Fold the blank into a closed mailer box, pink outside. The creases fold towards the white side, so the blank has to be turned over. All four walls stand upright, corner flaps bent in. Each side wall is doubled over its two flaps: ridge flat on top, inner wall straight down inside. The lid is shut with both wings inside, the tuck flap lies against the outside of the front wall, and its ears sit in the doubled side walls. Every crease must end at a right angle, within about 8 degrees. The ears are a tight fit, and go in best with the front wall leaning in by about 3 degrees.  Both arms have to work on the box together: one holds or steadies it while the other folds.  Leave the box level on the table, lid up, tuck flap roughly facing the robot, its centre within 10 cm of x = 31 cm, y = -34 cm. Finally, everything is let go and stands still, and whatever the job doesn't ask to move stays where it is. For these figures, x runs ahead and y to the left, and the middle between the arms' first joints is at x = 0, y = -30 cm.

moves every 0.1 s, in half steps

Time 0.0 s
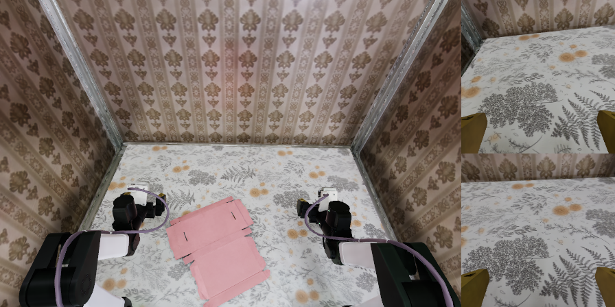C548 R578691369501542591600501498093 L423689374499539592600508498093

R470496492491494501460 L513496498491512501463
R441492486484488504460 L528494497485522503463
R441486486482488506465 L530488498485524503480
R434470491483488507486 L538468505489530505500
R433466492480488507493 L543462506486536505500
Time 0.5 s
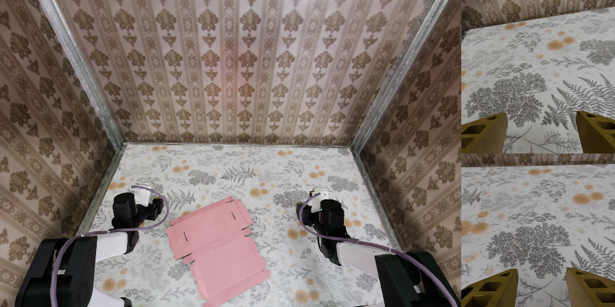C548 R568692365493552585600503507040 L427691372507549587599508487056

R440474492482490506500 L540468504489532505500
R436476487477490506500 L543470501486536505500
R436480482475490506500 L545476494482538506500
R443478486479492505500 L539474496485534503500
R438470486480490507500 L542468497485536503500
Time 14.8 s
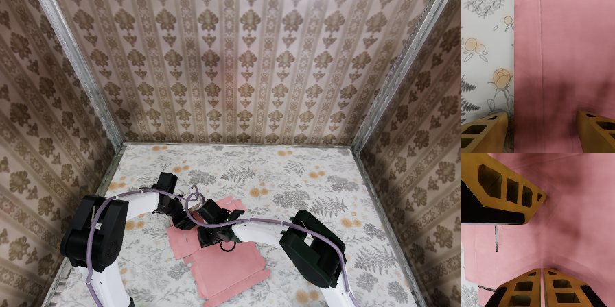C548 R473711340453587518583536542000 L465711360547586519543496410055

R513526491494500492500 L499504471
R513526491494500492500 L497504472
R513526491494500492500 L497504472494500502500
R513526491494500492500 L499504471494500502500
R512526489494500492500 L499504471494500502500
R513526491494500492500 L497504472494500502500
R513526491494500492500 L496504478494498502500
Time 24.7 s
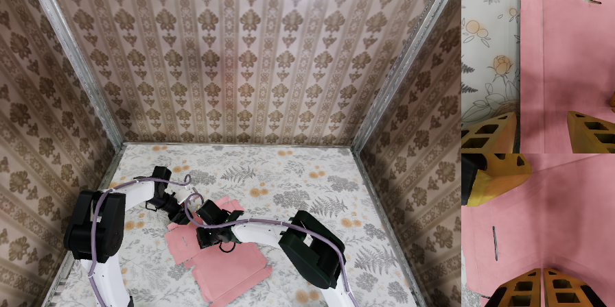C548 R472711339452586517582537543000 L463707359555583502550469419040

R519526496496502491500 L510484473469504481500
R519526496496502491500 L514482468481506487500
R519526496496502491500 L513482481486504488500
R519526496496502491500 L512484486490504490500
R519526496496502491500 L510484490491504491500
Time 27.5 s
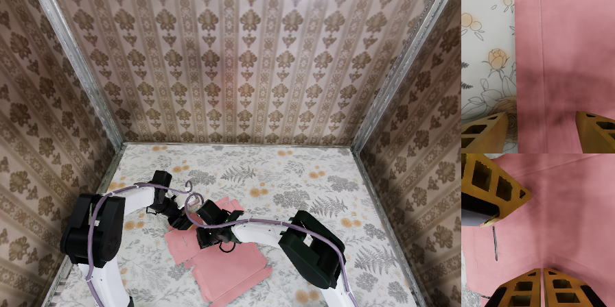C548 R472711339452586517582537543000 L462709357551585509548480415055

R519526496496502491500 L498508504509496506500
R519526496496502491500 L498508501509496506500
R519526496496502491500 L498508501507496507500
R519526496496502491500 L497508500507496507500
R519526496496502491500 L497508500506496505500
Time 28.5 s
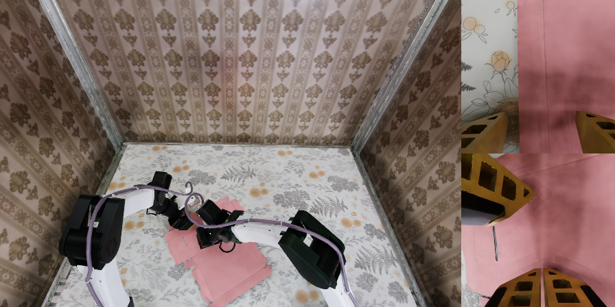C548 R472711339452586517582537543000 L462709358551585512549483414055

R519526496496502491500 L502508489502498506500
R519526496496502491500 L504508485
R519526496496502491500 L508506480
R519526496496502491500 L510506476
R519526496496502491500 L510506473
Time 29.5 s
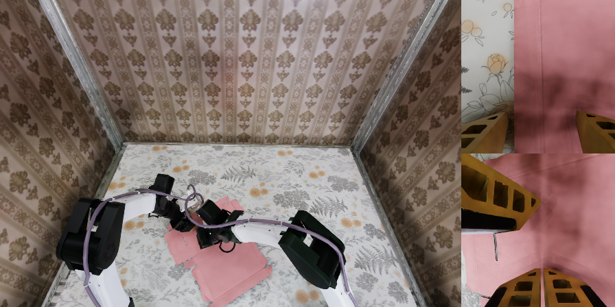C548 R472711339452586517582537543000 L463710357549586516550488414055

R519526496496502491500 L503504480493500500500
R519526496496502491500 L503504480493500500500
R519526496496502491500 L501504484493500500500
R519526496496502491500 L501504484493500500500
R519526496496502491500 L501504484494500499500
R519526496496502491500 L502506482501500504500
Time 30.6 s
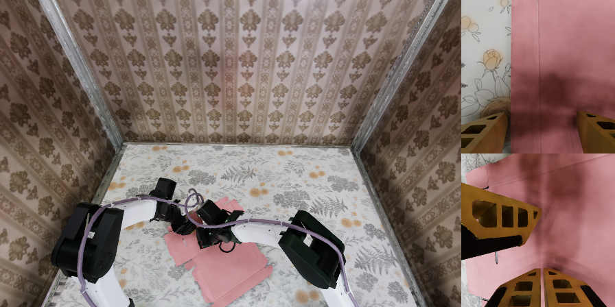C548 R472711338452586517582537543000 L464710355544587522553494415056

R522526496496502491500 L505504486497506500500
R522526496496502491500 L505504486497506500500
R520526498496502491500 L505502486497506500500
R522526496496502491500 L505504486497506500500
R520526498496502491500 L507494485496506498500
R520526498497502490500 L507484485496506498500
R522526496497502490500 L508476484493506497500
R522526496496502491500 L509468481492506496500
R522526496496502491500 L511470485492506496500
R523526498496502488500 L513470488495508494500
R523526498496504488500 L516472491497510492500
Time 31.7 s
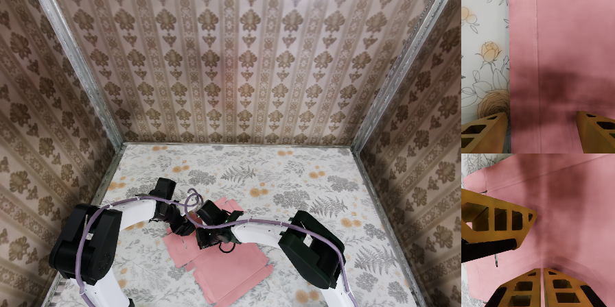C548 R472711338452586517582538543000 L463710354543588520554493416056

R524526500496504488500 L517472493499510491500
R524526500497504490500 L517472493499510491500
R524526500497502490500 L518472494499510491500
R524526500496502488500 L518472494499510491500
R524526500496504488500 L517472493499510491500
R524526500496504488500 L516472496496510491500
R524526500496504488500 L516472496496510491500
R524526500497502490500 L516472496496510491500
R524526500497502490500 L516474496497510490500
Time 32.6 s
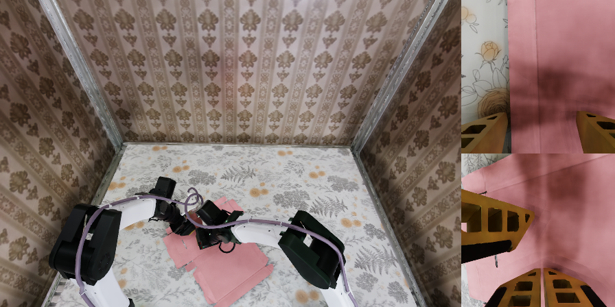C548 R472711338452586516582538543000 L462709354542589519554492416056

R524526500496504488500 L518476497497508490500
R524526500496504488500 L516478498499508488500
R524526500496504488500 L516478498499508488500
R524526500497502490500 L516480498499508488500
R524526500497502490500 L516480498499508488500
R524526500497502490500 L516480498499508488500
R524526500496504488500 L518476497498508487500
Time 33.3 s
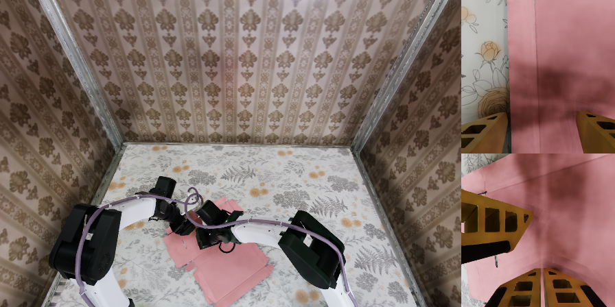C548 R472711338452586516582538543000 L462709354542589518554492416056

R524526500496504488500 L516474498495508486500
R524526500496504488500 L516474498495508486500
R524526500497504490500 L516476498498508487500
R524526500497502490500 L516480498498506487500
R524526500496502488500 L517482500499506488500
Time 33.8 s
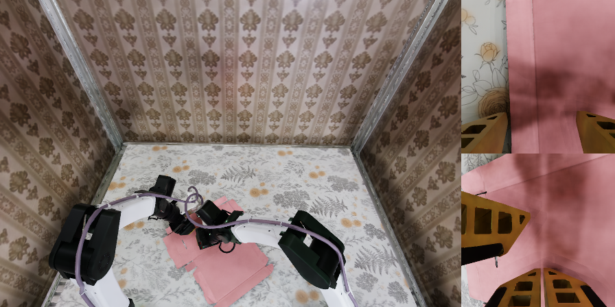C548 R472711338451586516582538543000 L462708353543589517553490416056

R524526500496504488500 L517482500499506488500
R524526500496504488500 L517482500499506488500
R523526501497504490500 L517484500499506488500
R524526500496502488500 L516486501500506490500
R524526500497502490500 L514488502501504492500
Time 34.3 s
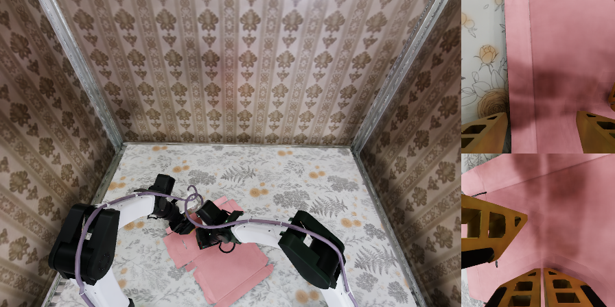C548 R472711338451586516582538543000 L463707352546588514552487415056

R524526500497504490500 L514492502501504492500
R524526500496504488500 L505494511508502497500
R524526500496504488500 L499494523513500501500
R524526500497502490500 L499496523513500501500
R524526500497502490500 L498496521511500502500
R524526500496504488500 L498496521511500502500
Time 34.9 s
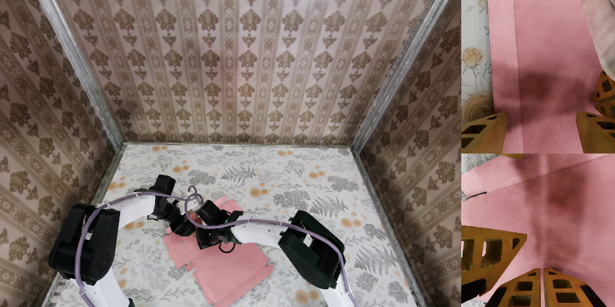C548 R472711338451586516582538543000 L465706350549587511550482415056

R524526500496504488500 L497496520508500501500
R524526500496504488500 L497498517508498501500
R524526500497502490500 L495498514507498503500
R524526500497502490500 L495500511
R524526500497502490500 L495502506
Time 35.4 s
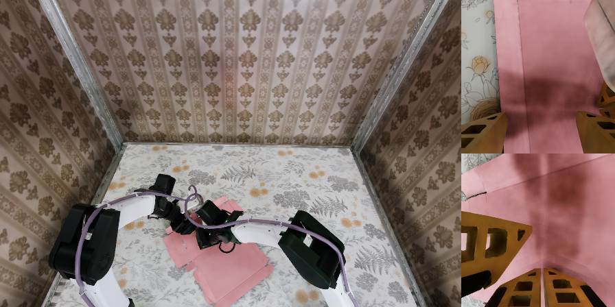C548 R472711338451586516582538543000 L465706352550586514549486414056

R524526500496504488500 L492502503
R524526500496504488500 L494502502
R524526500496504488500 L493502500
R524526500497502490500 L493502500
R524526500497502490500 L496502501
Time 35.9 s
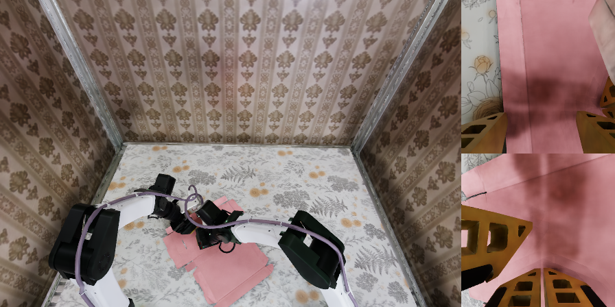C548 R472711338451586516582538543000 L465706353549586514549487414056

R524526500497502490500
R524526500496504488500
R524526500496504488500
R524526500496504488500
R524526500496504488500 L484496509487496492470
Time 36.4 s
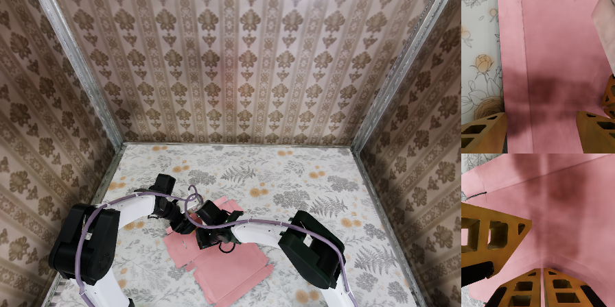C548 R472711338451586516582538543000 L465706353548587515550487414049

R524526500496502488500 L471490518475492486470
R524526500497502490500 L461486525466490480484
R524526500496502488500 L464496519461494476500
R524526500496504488500 L481510491460500479500
R524526500496504488500 L495518476456504477500
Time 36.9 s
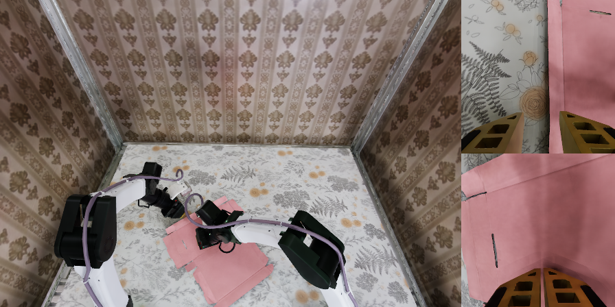C548 R472711338451586516582538543000 L457702362553584511555475420026

R524526500496504488500 L506520474456506473500
R524526500497502490500 L504520482455506471500
R524526500497502490500 L502520482453504469500
R524526500496504488500 L509518474457504472500
R524526500496504488500 L516518464461504474500
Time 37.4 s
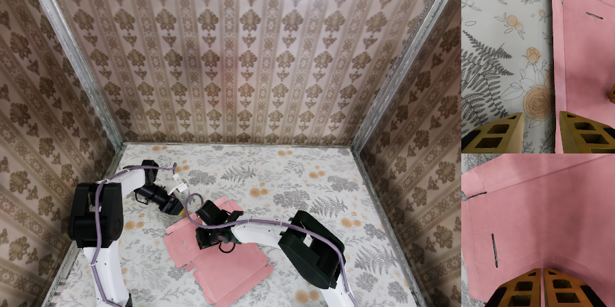C548 R472711338451586517582538543000 L455704364562578496550456426026

R524526500496504488500 L520520459464504477500
R524526500497502490500 L519520462465502479500
R524526500497502490500 L515520467466502477500
R524526500496502488500 L513516471472500481500
R524526500496504488500 L511512475477500485500
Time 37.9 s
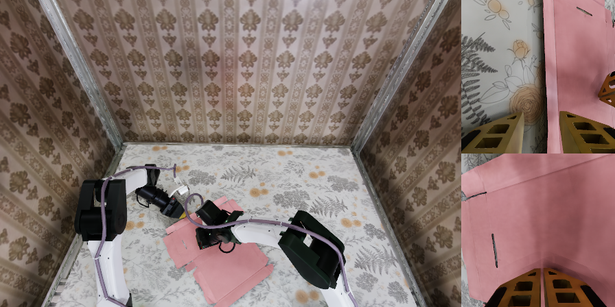C548 R472711338451586517582538543000 L457706361567573488546446430026

R524526500496504488500 L510508476481500487500
R524526500496504488500 L509506479482500488500
R524526500496502488500 L509508479482500488500
R524526500497502490500 L508508480482500488500
R524526500496502488500 L506508481483500490500
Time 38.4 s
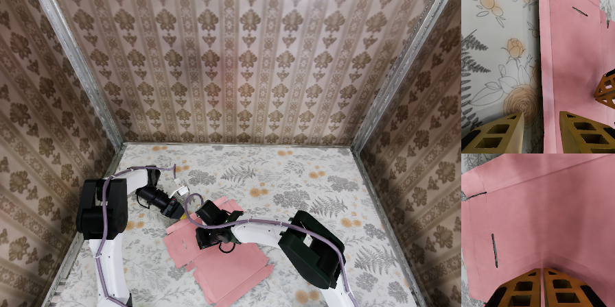C548 R472711338451586517582538543000 L458707359569570485544441432026

R524526500496504488500 L502504486488500494500
R524526500496504488500 L501498492493500497500
R524526500496504488500 L501498494
R524526500496504488500
R524526500497502490500
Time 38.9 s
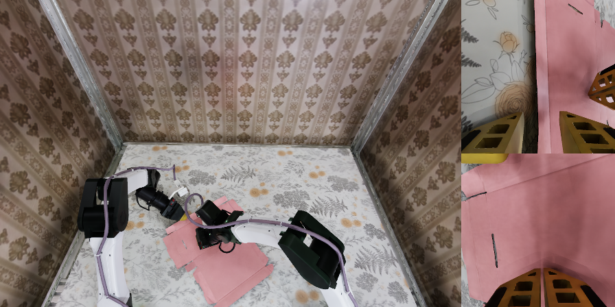C548 R472711338451586517582538543000 L458707358571568482543438435026

R524526500496502488500
R524526500496502488500
R524526500496504488500 L505502496
R524526500496504488500 L506502491
R524526500496504488500 L509502489
R524526500496502488500 L508502484
R524526500496502488500 L510504480
R524526500496504488500 L513502481
R524526500496504488500 L511502485
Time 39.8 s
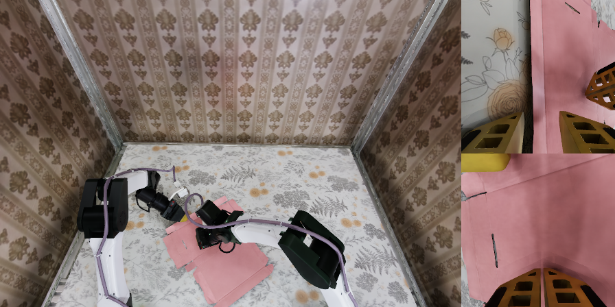C548 R472711338451586517582538543000 L458707357572567481542436436026

R524526500496504488500 L508502487
R524526500496502488500 L507502490
R524526500496502488500 L507502490
R524526500497504490500 L507502490
R524526500496504488500 L506502491
R524526500496504488500 L504502492
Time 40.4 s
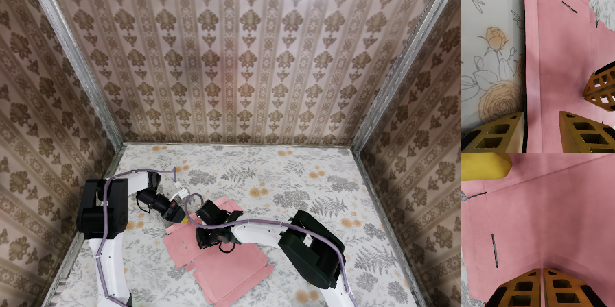C548 R472711338451586517582538543000 L459707356573566481542436436026

R524526500497502490500 L500502497504500505500
R524526500497502490500
R524526500496502488500
R524526500496504488500 L499498496
R524526500496504488500 L501494494
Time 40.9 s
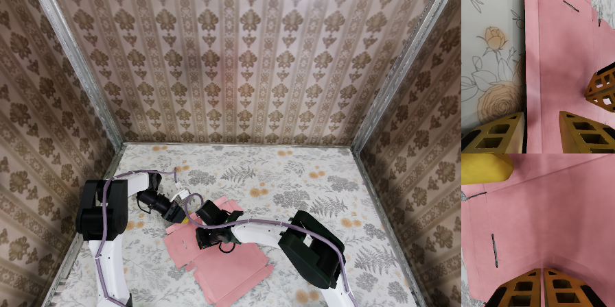C548 R472711338451586517582538543000 L460707355571568483544438435026

R524526500496504488500 L503490493
R524526500496504488500 L504488492
R524526500496502488500 L503488493
R524526500496502488500 L500486497
R524526500496502488500 L500486500
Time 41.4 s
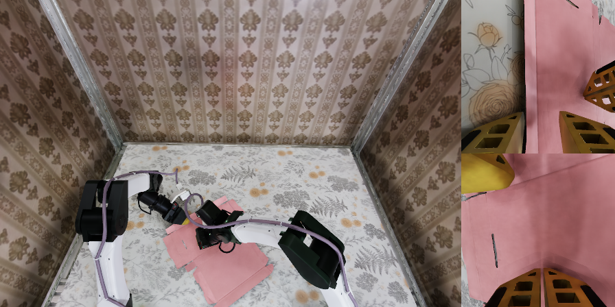C548 R472711338451586517582538543000 L460707354570569482544438435026

R524526500496504488500 L500486500
R524526500496504488500 L500488500
R524526500496504488500 L500486500
R524526500496502488500 L500488500
R524526500496502488500 L500488500
R524526500496504488500 L500488500
R524526500496504488500 L500488500
R524526500496504488500 L502490499
R524526500496502488500 L502490499
R524526500496502488500 L502492499
R524526500496502488500 L502492499
R524526500496504488500 L502492499
R524526500496504488500 L503492498
R524526500496504488500 L503492498
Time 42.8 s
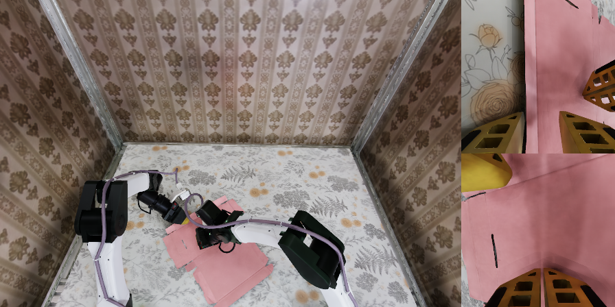C548 R472711338451586517582538543000 L460707354570569482544439435026

R524526500496502488500 L504494499
R524526500496502488500 L503496498
R524526500496502488500 L504496499
R524526500496504488500 L504496499
R524526500496504488500
R524528500496504488500
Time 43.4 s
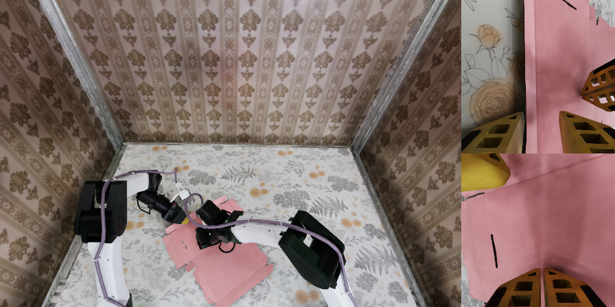C548 R472711338451586517582538543000 L460706354570569482544438435026

R524528500496502488500
R524528500496502488500 L503502498
R524528500496504488500 L505504496
R524528500496504488500 L505508494
R526528499496504488500 L507510493
R524528500496502488500 L507510493
R524528500496502488500 L507510493
R524528500496504488500 L507510493
R524528500496504488500 L507510493
R524528500496504488500 L507510493
R524528500496502488500 L505510494
R524528500496502488500 L505510494
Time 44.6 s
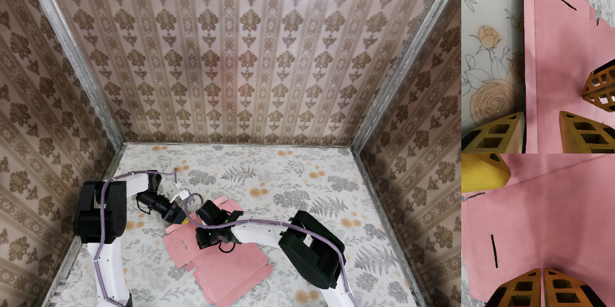C548 R472711338451586517582538543000 L460706354571569483544439434026

R524528500496502488500 L505510494
R526528499496504488500 L503506498497500500494
R526528499496504488500 L498504501497500500494
R526528499496504488500 L498504501496500501495
R526528499496502488500 L498506501496502501491
R526528499496502488500 L498506504496502501492
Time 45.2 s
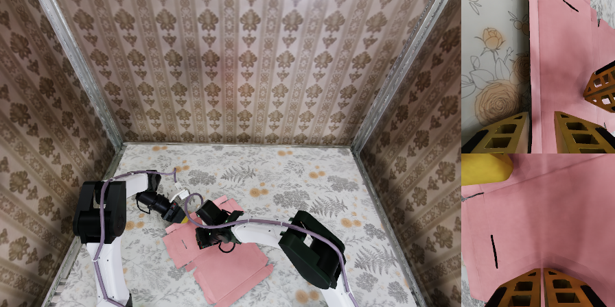C548 R472711338451586517582538543000 L459706355571569485544439434015

R526528499496502488500 L498508504496502501491
R526530499496504488500 L496512505494502499494
R526530499496504488500 L498512504493502500495
R526532499495504486500 L498514501493502500500
R526532499495502486500 L498514501493502500500
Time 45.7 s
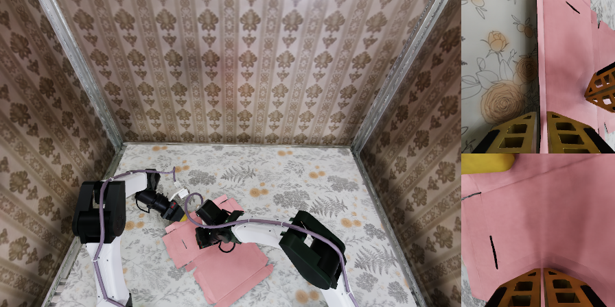C548 R472710338451585517582538543000 L459706356571569485545440434004

R526532499495502486500 L500516500493502500500
R526532499495504486500 L500516500493502500500
R526532499495504486500 L500516500493502500500
R526532499495504486500 L500516500494502499500
R526532499495502486500 L500514500
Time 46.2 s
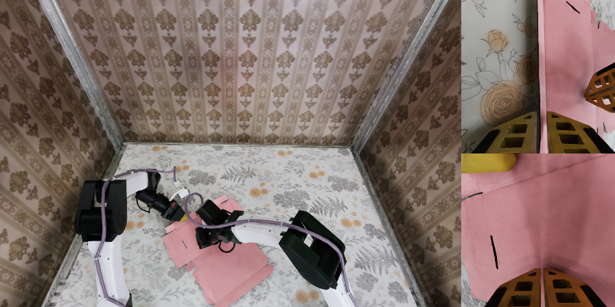C548 R472710338451585517582538543000 L459706356572568483544438435004

R526532499495502486500 L499512498
R526530499496502488500 L497508500
R526530499496504488500 L497506500
R526530499496504488500 L497506500
R526530499496504488500 L496506498
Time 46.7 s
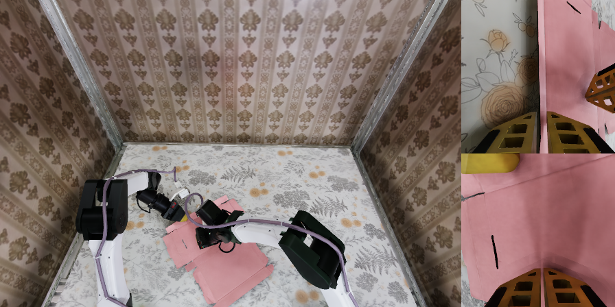C548 R472711338451586517582538543000 L459707356572567483543437435004

R526530499496502488500 L496504498
R525530497496502488500 L496504498
R526530499496502488500 L496504498
R526530499496504488500 L496504498
R525530497496504488500 L496504498
R526530499496504488500 L496504498
R526530499496502488500 L497504500
R526530499496502488500 L497504500
R526530499496502488500 L496504498
R525530497496504488500 L497504500
R526530499496504488500 L497504500
R526530499496504488500 L497504500
R526530499496502488500 L497504500
R525530497496502488500
R526530499496502488500
R526530499496504488500 L497502500500500503496
R526530499496504488500
R526530499496504488500
R526530499496502488500
R526530499496502488500
R526530499496502488500
R525530497496504488500
R525530497496504488500
R526530499496504488500
R526530499496502488500
R526530499496502488500
R526530499496502488500
R525530497496504488500
R519518499496502491500
R512506499498502494500
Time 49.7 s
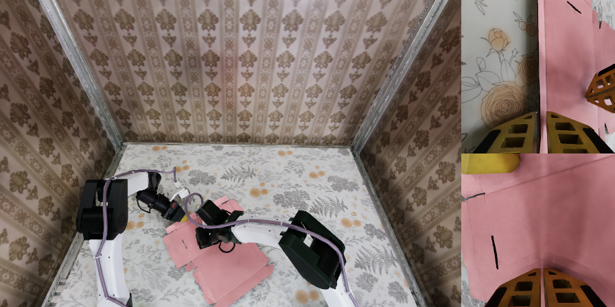C548 R472711338451586517582538543000 L459707356572567483543437436003

R507496500499500496500
R500484500500500500500
R520458493
R541432485
R561406478
R571380476 L501502504
R545386490504498505500 L500502510507502500498
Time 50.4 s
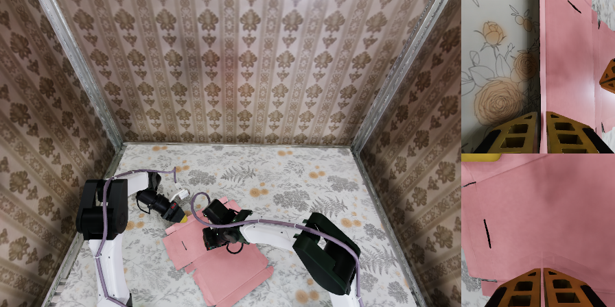C548 R479707335454588515584536541000 L459707355572567481544435437002

R523410494505496506500 L500502510507500500498
R511446492502494503500 L500502510507500500498
R510462490 L500502510507500500498
R507460493502494503500 L500502510507500500498
R504460495502494503500 L501502509507500500498
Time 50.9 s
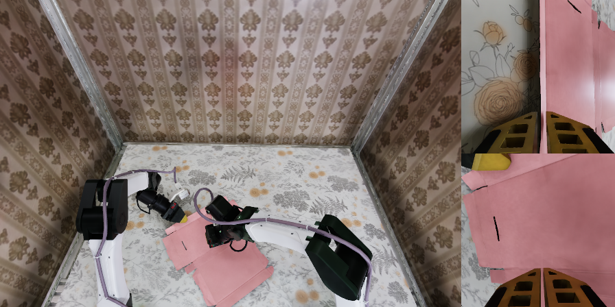C548 R481701335454587516584536541000 L459707355572567481544435437002

R503458498504496505500 L501502509507500500498
R500462500505498506500 L501502509507502500498
R497472502504498505500 L500502507506500501498
R496488501 L500502507
L500502507
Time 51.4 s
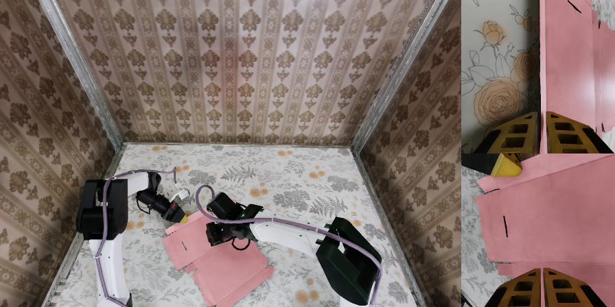C548 R482695335452586518582537543000 L459707355572567481544435438002

R496502501 L500500507
R494502502 L500500507
R494500502 L500500507
R495500504 L500500507
R495500504 L500500507
R495500504 L500500507
R495502504 L500500507
R497504502 L500500507
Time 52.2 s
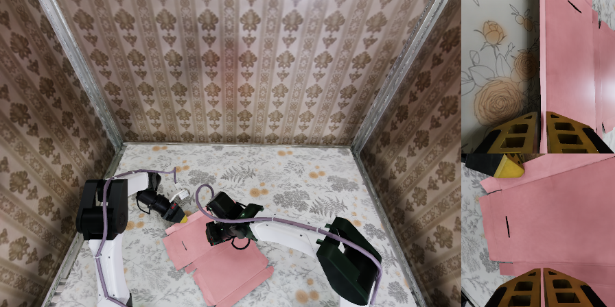C548 R482695335452586518582537543000 L459707355572567481544435437002

R498506501 L500500507
R500508500 L500500507
R500508500 L500500507
R500508500 L500500507
R500508500 L500500507
R500504500 L500500507
L500500507
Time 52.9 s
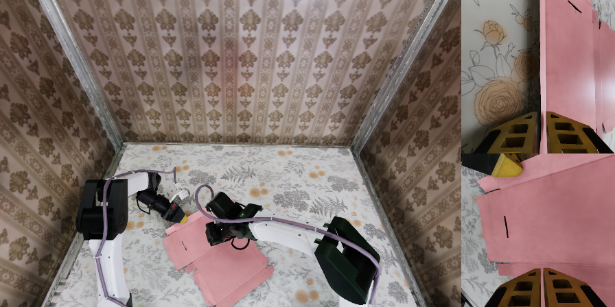C548 R482695335452586517582537543000 L459707355572567481544435438002

R528490502496504501500 L500496507
R557482504493508500500 L500494507
R584474504490512500500 L500490507
R574472493490508500500 L500490507
R577464484490506500500 L500488507
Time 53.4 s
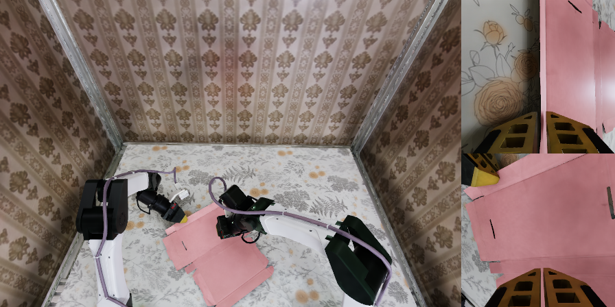C548 R491693339453587517585539536000 L459707355572567481544435437002

R578466481488504501500 L502484506
R595470478486506498500 L502482506
R580478477488506497500 L502482506
R577476474488504497500 L502480506
R581478472486504498500 L499476506
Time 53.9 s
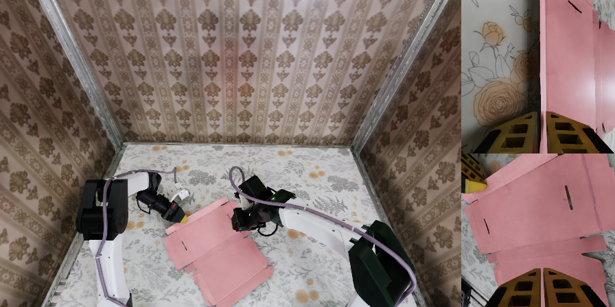C548 R504688341453587516587541528000 L459707355571567481544436437002

R594476469483504497500 L499474506
R579480473486504498500 L499474506
R577480469486504498500 L499472506
R579480466483502497500 L499470506
R591476466482504498500 L501468504
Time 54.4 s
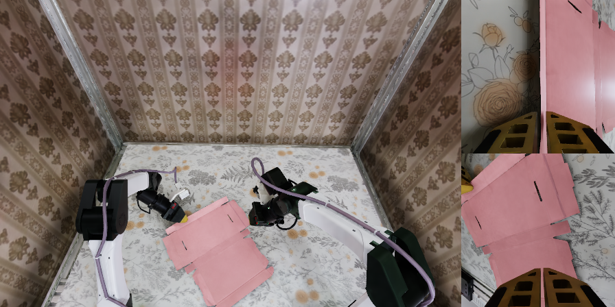C548 R519684342455588513589543518000 L460707355571568481544436437002

R575478468486504498500 L499468506
R570482477487500499500 L500462507
R568484485487498502500 L500458507504500499498
R579484497488500504500 L501454504
R585482508489502505500 L501450504
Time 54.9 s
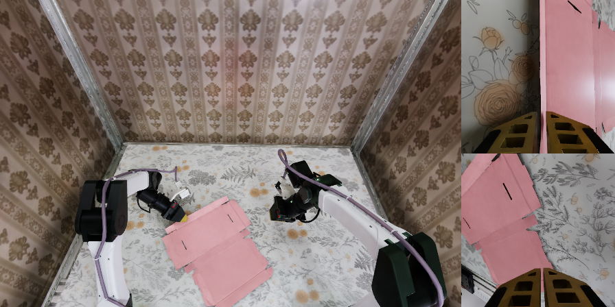C548 R536681345456589510590544509000 L460706355570569482544438435002

R581486506487498507500 L500448503
R576494502485496506500 L501446502500500497498
R574498501482496506500 L503442500
R572498497482496506500 L504438499
R566494496482496506500 L505438496499500496498
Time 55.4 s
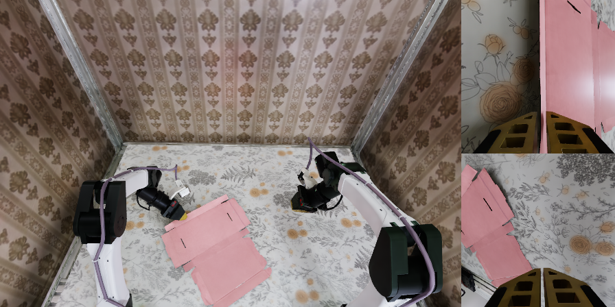C548 R553680353454588509589546503000 L459703356568571483545442432002

R545496487485494506500 L505442494
R534496483485494506500 L506442491495498494498
R526496479485494506500 L507442490493498493498
R527494483485496506500 L507442490493498493498
R523496484487498507500 L507442490493498493498
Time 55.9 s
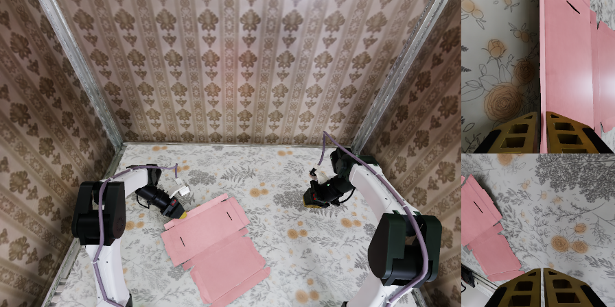C548 R563680356453588507588547501000 L459702357567573485545444430002

R515496479487498507500 L508442487491496491498
R509496479487498507500 L508444487491496491498
R508496480487498507500 L509444486490496493498
R509496481487498507500 L509444486489496491498
R508498480487498507500 L508444484489496491498
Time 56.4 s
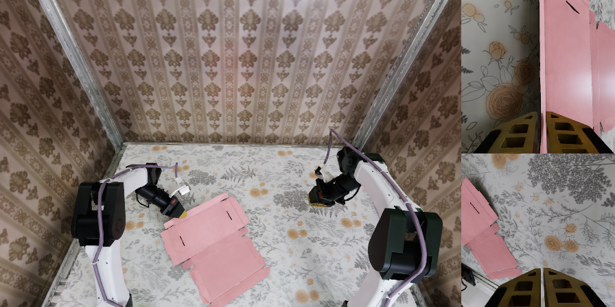C548 R567679357453588506588547499000 L459701357566573485545445429002

R508496480487498507500 L508444484489496491498
R501496477487498507500 L508446484489496491498
R495496476487498507500 L508446484489496491498
R490498475489498505500 L509446486489496491498
R490498475489498505500 L509446486489496491498
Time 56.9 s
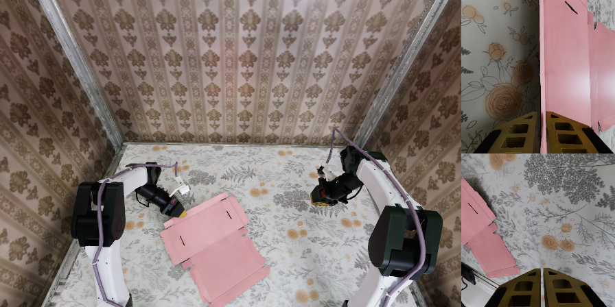C548 R569679357453588505588548499000 L459699357566574485545446429002

R490498475489498505500 L508452484489496491498
R490498475489498505500 L509466479486496491498
R490498480491498504500 L508480477484496492499
R493498483492498503500 L508490480485496493499
R495500489 L505494486489496495499
